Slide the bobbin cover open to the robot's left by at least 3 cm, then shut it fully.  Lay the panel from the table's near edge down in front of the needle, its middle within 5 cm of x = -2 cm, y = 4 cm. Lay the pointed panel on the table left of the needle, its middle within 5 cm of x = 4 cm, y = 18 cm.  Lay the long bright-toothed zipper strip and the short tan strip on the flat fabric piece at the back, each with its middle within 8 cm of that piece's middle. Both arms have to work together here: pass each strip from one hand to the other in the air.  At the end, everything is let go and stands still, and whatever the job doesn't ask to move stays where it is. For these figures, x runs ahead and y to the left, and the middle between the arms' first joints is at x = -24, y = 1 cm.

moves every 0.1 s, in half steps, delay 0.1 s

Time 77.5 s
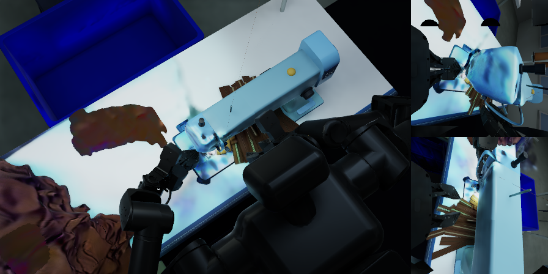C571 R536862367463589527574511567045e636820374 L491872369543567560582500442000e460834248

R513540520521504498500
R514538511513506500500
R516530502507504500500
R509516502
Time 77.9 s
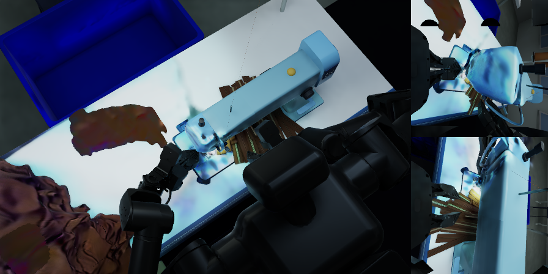C571 R537868371464585539575502566045e636817378 L491872370543567560582500442000e460834248

R507508498
hold
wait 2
L500504500
L500508500
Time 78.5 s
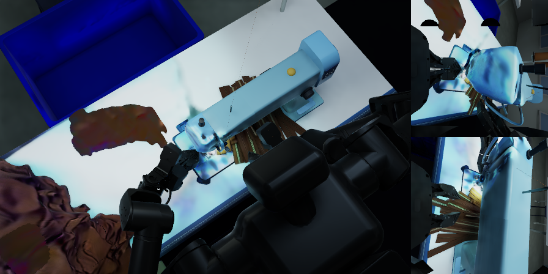C571 R538869371465585540576501565045e638817377 L491872370543567560582500442000e460834248

L500516500
L500522500
L500528500
L501528498
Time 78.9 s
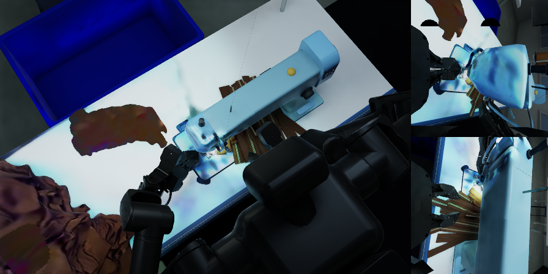C571 R538869371465585540576501565045e638817377 L491874370543567561582500442000e461835247

L501522498
L500514500
L498510499
L498510496
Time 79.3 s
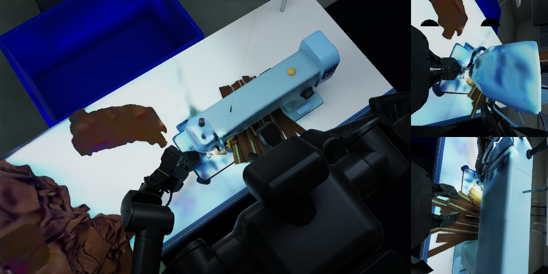C571 R538869371465585540576501565045e638817377 L491877370543566561581501442000e462835247

L496510495
L496510495
L496510495
L496510495
L496510495
L496510495
L492514491
L488518489
L476516479
L463516472
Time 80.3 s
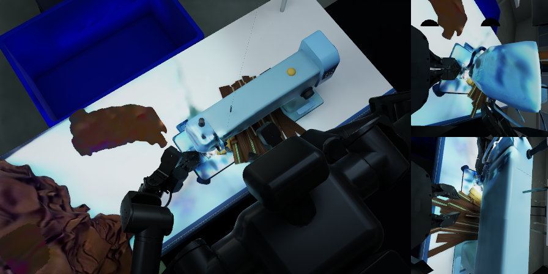C571 R538869371465585540576501565045e638817377 L491877370543566562581501442000e462835246

L458516469
L460516470
L468516473
L476516479
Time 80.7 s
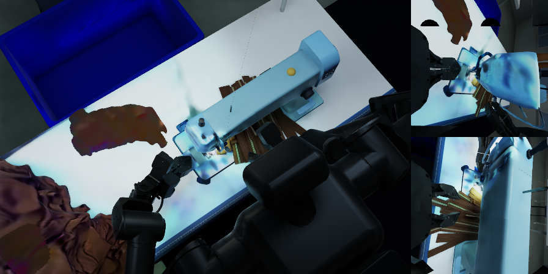C571 R538869371465585540576501565045e638817377 L485877366543566562581501442000e460832242

L484516485
L490516490
L492516491
L492516491
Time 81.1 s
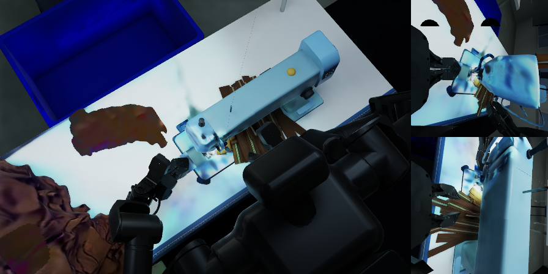C571 R538869371465585540576501565045e638817377 L483877365543566562581501442000e460831241

L492516491
L492516491
L492516491
L492516491
L496516495
L501516498
L515516506
L525516514
L530516517
L530516517
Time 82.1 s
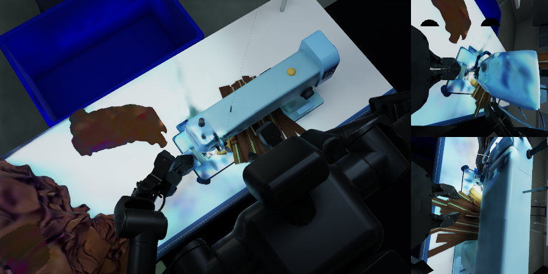C571 R538869371465585540576501565045e638817377 L487877367543566562581501442000e461833243

L520516510
L512516504
L502516497
L500516493
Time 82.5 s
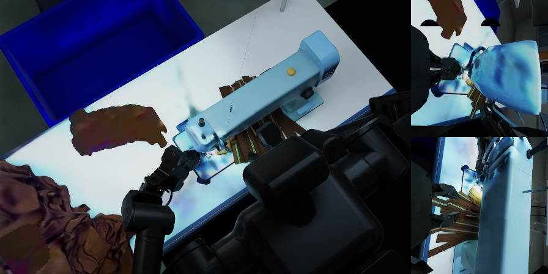C571 R538869371465585540576501565045e638817377 L492877371543566562581501442000e463836247

L499516492
L499516492
L499516492
L499516492
L499516492
L499516492
R500506500502502501500 L502504494
R498512499503504502500 L505490496
R498524493505506504500 L505480494
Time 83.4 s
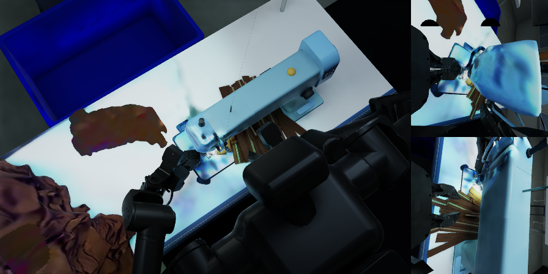C571 R538869372465584541576501565045e638817377 L492877371543566561582501442000e463836248

R497530490505510504500 L501468496500504500500
R500534487505510504500 L479454474497508500500
R498532489505510506500 L461444456496512502500
R500530490504508505500e510522450 L465444426496520505500
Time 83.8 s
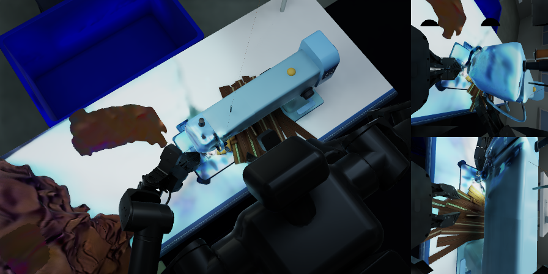C571 R538875371465580548581500559045e638821370 L491871367545568557579498439000e459833246

R502528491505508504500e510522447 L486452402495528506500
R502520497503506502500 L527460398494534508500
R501514496502504501500 L559466404493536510500
R500504500 L594474428493536510500
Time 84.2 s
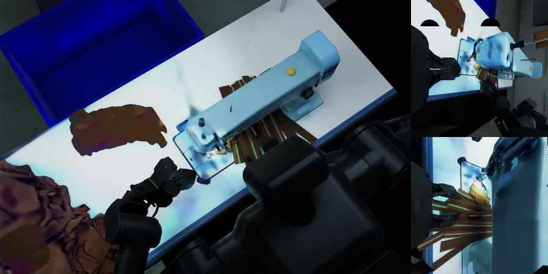C571 R538879371465578552583500555045e639825363 L492862348552573544565499424000e451823238

R500504497 L610482447494536511500
R500504497e508506476 L611484469496532509500
R500504497e509506472 L599488485496526509500
R502504497 L582492497498520506500
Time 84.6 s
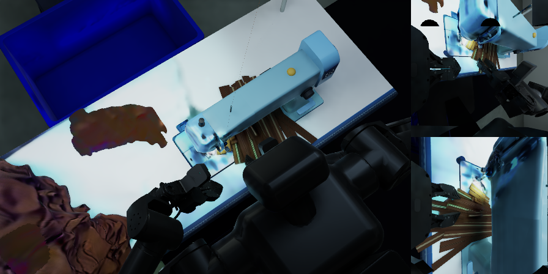C571 R537879371465577553584500555045e640825361 L511860339555579529548499412000e447821245

R502504497 L567494498498518503500
R502504497 L544496498498512503500
R502502497e507504478 L530496500500508503500
R502502497e507504478 L514498498
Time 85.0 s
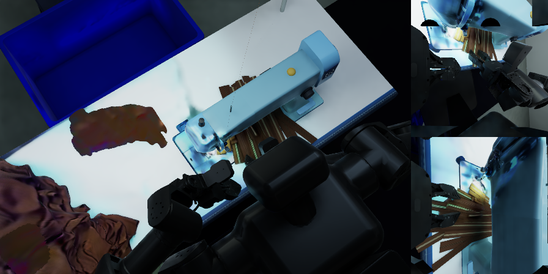C571 R537879371465577553584501555045e640826359 L523859339555581523539499408000e446825259

R502504497 L504498498
R501504496
R501504496
R501502496
R501502496
R501504496
R500504497
R500502497498500499467
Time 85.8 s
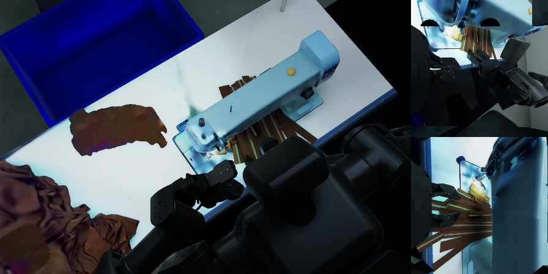C571 R537879371465577553584500555045e641826357 L524859339555581522538500407000e446826260

R500502497498500499467
R499504494497498500473
R501502496498498499486
R501502496498498499486
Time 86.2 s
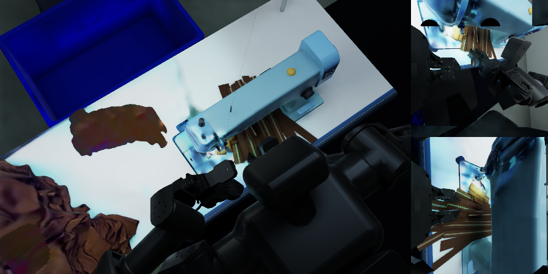C571 R537879371465577553584501554027e641826357 L524859339555581522538500408000e446826260

R501502496498498499486
R501502496
R501502496
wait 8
R503496492500494500490 L500500500500500500540
R505490486500488500490 L500500500500500500540
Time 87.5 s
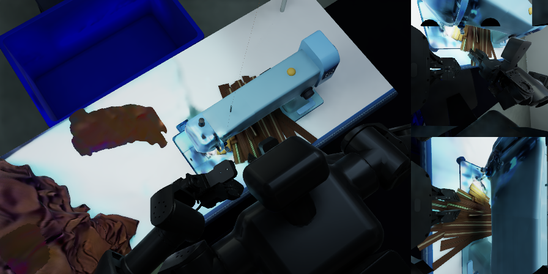C571 R538879370465578552583500556027e642825358 L524859339555581522538500407003e446826260

R521480476500474500490 L500500500500500500540
R536470469500462503490e566412539 L500500500500500500530
R564474468502456501490e578362559 L500500500500500500518
R584480468501456498490 L500500500500500500510
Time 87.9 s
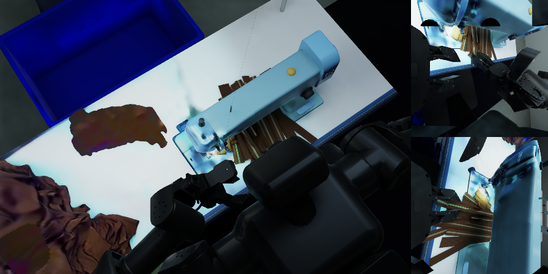C571 R542875365453577543570502572027e649811365 L524859339555581522538500407048e446826260

R600490470501456496490
R607494468501456496490
R613502463501450496490
R616508459499444494490
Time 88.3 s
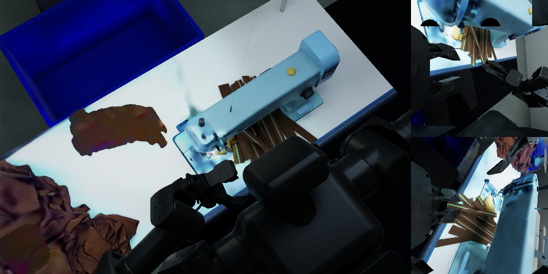C571 R560872359441576528544502590027e653776382 L524859339555581522538500407055e446826260

R589508462499442494490
R557504468501444496490
R495498474501444498490
R452496477501442498490
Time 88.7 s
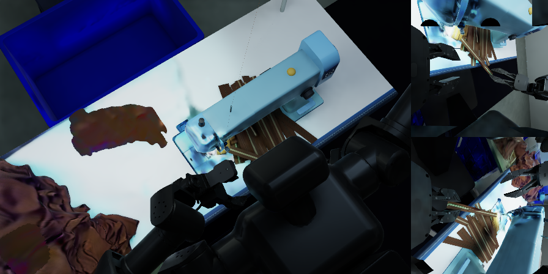C571 R574873353437577505510502599026e643757392 L524859339555581522538500407055e446826260

R410484487502442504490
R395480493502444507490
R399476501504446508490e470490517
R411474505502450507490e470494517
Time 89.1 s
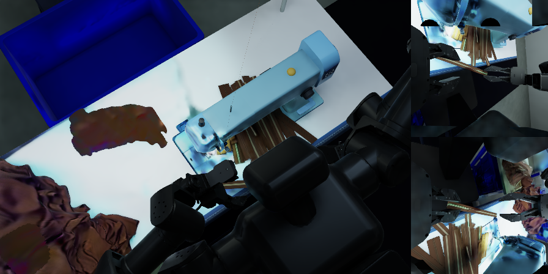C571 R561872348442578477466503594026e636751396 L524859339555581522538500407055e446826260

R435478506502458504490
R449482512504468505490
R468488509503480502490
R478492506502488501490
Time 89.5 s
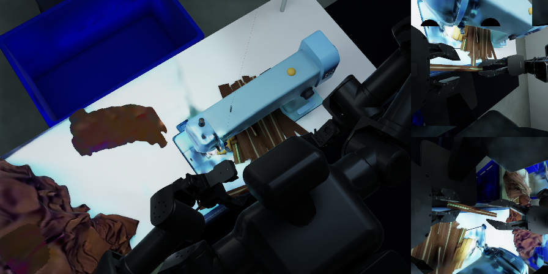C571 R549869349449578462442502582026e632751398 L524859339555581522538500407055e446826260

R489496502502492501490
R494498501
hold
hold
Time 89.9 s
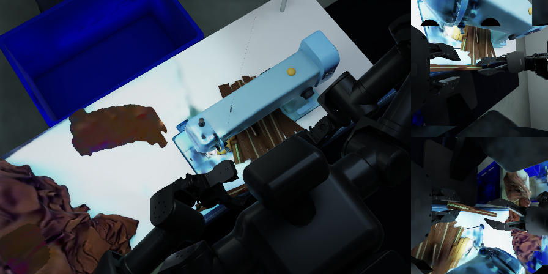C571 R548868349451578461439501579026e631750399 L524859339555581522538500407055e446826261

hold
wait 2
L511510506499498502500
L519520512
L531538516499496502500
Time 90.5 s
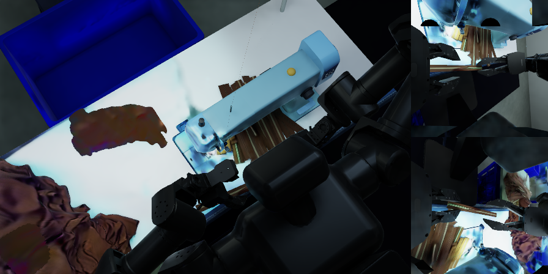C571 R548868349451578461439501579026e631750399 L525860340554581522539500408055e447827262

L534554518499494504500
L527546508
L514532501
L503518502
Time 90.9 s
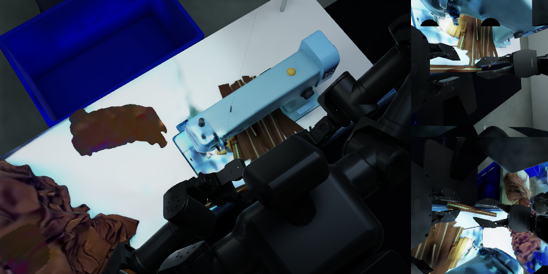C571 R548868349451578461439501579026e631750399 L530868343552582524541500409055e450830265

L503508500
hold
hold
L500502500500500500460
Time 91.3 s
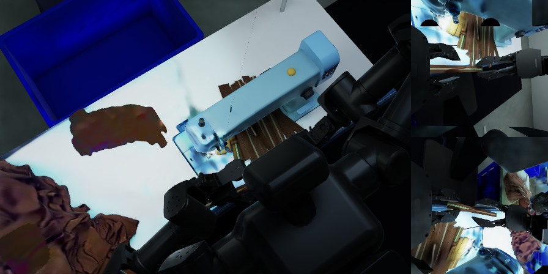C571 R548868349451578461439501579026e631750399 L530869343552582523541500409055e450830265

L500502500500500500460
L500502500500500500466
L500500500500500500484
L500500500500500500489
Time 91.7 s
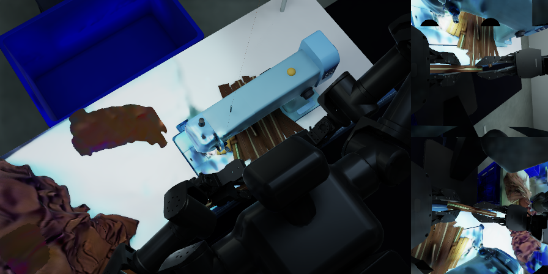C571 R548868349451578461439501579026e631750399 L530869343552582523541500409025e450830265

L500500500500500500489
L500500500500500500489
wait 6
R500500500500500500529
R500500500500500500529
R500500500500500500525
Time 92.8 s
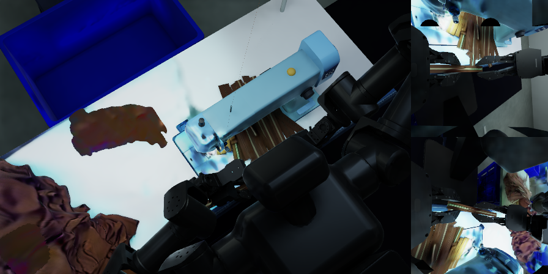C571 R548868349451578461439501579037e631750399 L530869343552582523541500409025e450830265

R500500500500500500510
hold
hold
hold
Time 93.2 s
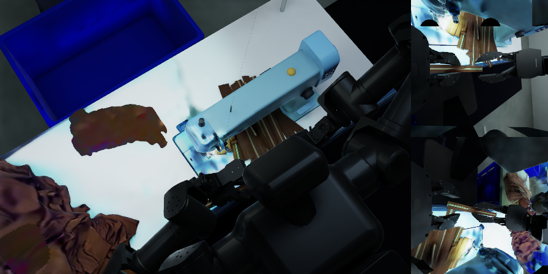C571 R548868349451578461439501579054e631750399 L530869343552582523541500409025e450830264

hold
L489500494
L477498490
L444494485
L419492481501502498490
L386490492502504501490
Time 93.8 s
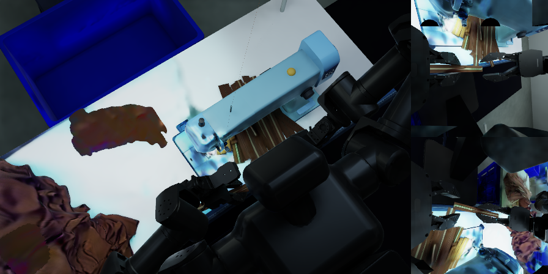C571 R548868349451578461439501579054e631750399 L524869340553582523540500408025e447826258

L372488501500504503490
R498498503499506502500 L364486515500504503490
R495498504498510503500 L364488518500504503490
R490496507495522506500 L362490517500502503490
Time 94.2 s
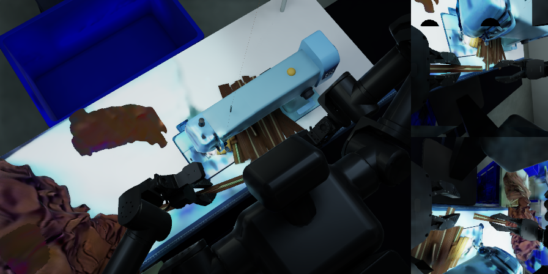C571 R547868349449577462440500580054e632751399 L500866339554582520535500406025e440814247

R483494512493532510500 L363490512502502501490
R481494516490540513500 L364492518
R477494518492544514500 L366494525
R477496518494546515500 L379494551499492502490
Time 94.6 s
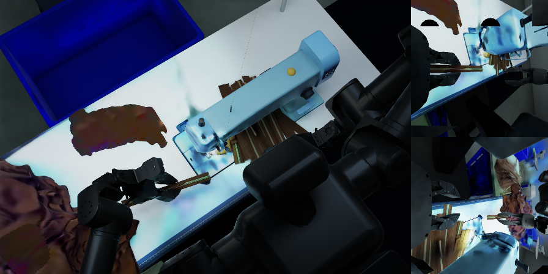C571 R543866353435571472461500592054e638756396 L474864342555582519532500405025e437809247

R475494514492546517500 L389496574499488502490
R472498514494546515500 L406494592503486500490
R468500516495546516500 L413496599503484500490
R461502516497546518500 L421496605500484500490
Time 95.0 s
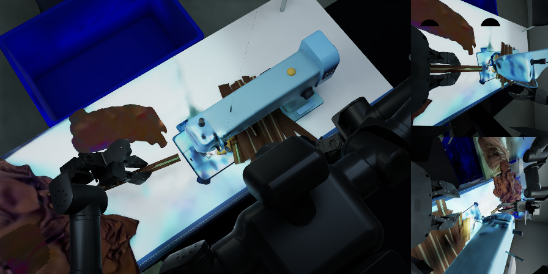C571 R536865357421561494493500600054e648771388 L453864357553582523540500408025e437814260

R456506519498548516500 L424496608500482500490
R444510525499548514500 L427496610500480500490e499484607
R434516525499548514500 L428500609500478500490e501472608
R430520530500546513500 L435504606502474501490
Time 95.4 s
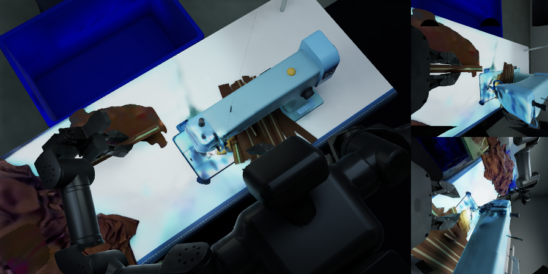C571 R527867362418553522525500597054e658799364 L438865378549582529551500414025e438815281

R432524527500544510500 L443510602500472500490
R443520522501536508500 L465524584500474500490
R451518516502530507500e436576412 L483536570500476500490
R465516514502524504500e446554429 L498544543498486499490
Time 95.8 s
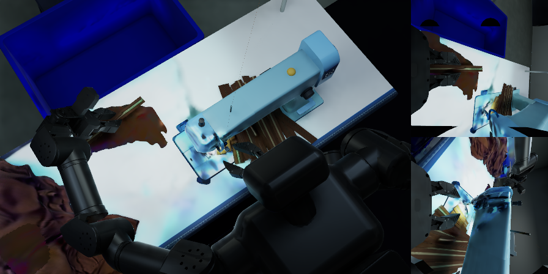C571 R516870367423547543550501587054e650822343 L429867396543582538565501424025e441811298

R473516510499522504500 L506542529498494499490
R482510507500514503500 L502530514
R487508500500508500500 L502518507
R494504501 L499506504
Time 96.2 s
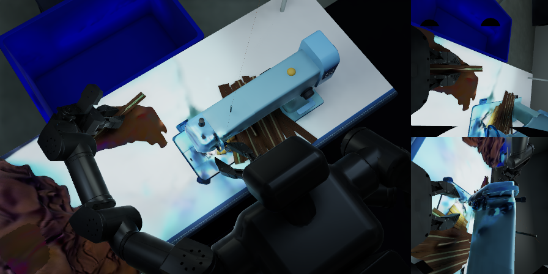C571 R511873370429545555562501578054e641830331 L430876403541582540570500428025e445810305

R497504498
hold
hold
hold
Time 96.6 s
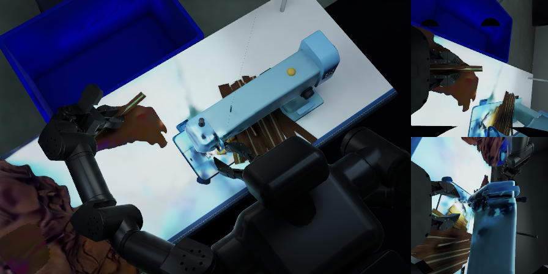C571 R510873370431545556563501577054e640831331 L430876403541582540570500428025e445810306

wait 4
R499500504
R498502509
R498504519
R498504529500504500500
R498506539500506500500
R497508540500508500500
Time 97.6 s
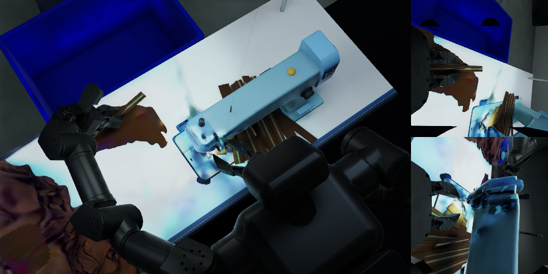C571 R510874374431545557564501577054e638832331 L430876403541582540570500428025e445810306

R498510543501512498500
R498512543500516500500
R498514536500520500500
R500516530500524500500
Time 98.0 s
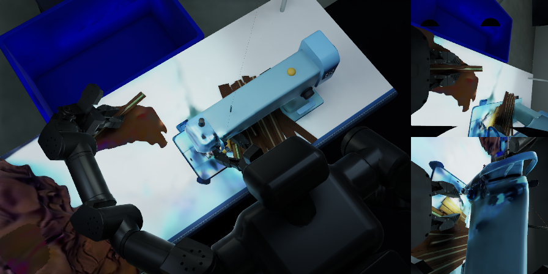C571 R509877382437545563571500570054e634835330 L430876403541582540570500428025e445810306

R498512516499522502500e460516463
R497508508499518502500e467512470
R499506502500512500500
R498504499500506500500
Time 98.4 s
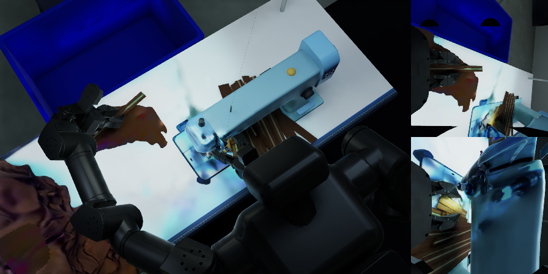C571 R509879385447545572580500560054e627837324 L430876403541582540570500428025e445810306

hold
hold
hold
hold
R500502500500500500472
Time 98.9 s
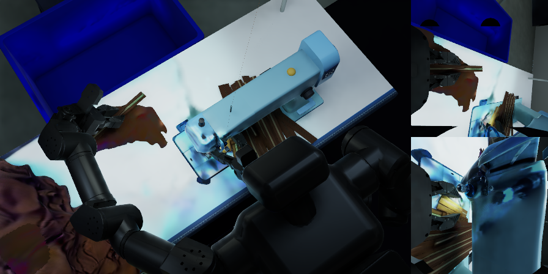C571 R509879385448545573581500558054e626838323 L430876403541582540570500428025e445810306

R500502500500500500472
R500502500498500499477
R501504498498500499491
R501504498498500499491
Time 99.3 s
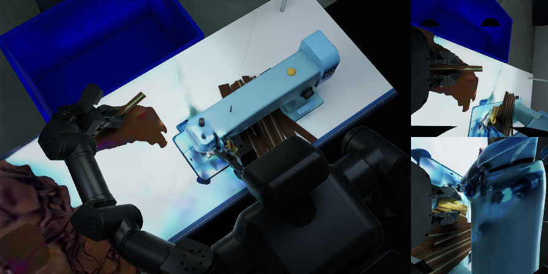C571 R509878385448545573582501558035e626838323 L430876403541582540570500428025e445810306

R503504500500500500491
hold
hold
hold
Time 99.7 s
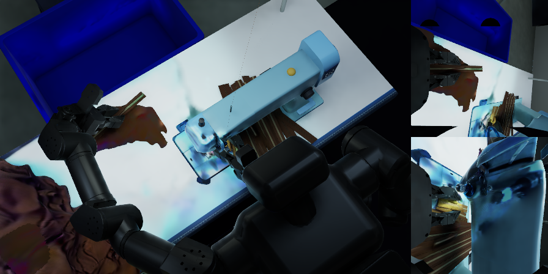C571 R509879385448545573582501558035e626838323 L430876403541582540570500428025e445810306

hold
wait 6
R504500495498498499490 L500500500500500500535
R506498492498494499490 L500500500500500500535
R512492484500486500490 L500500500500500500528
